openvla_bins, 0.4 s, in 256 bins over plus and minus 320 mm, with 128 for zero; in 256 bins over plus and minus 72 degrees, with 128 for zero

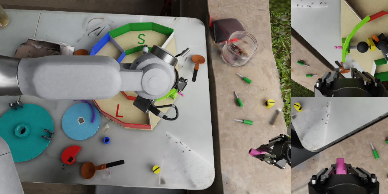R 341 174 757, -28 27 92, 49 -79 38, 20. L 103 -57 787, 30 -5 95, -80 -55 23, 26. Camera 896, 0 -37 -93

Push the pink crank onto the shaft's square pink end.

128 127 128 128 128 128 0 102 118 137 126 117 118 78
